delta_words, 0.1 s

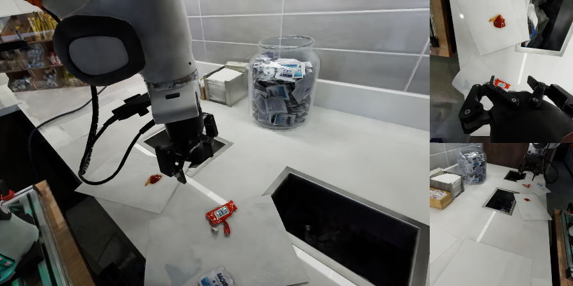R -76 319 341, 3 100 1, 60 -2 80, 89. Camera 408, -7 59 80, 99 11 0

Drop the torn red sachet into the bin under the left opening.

R right 28 down 24 near 26 cw 9 tipleft 1
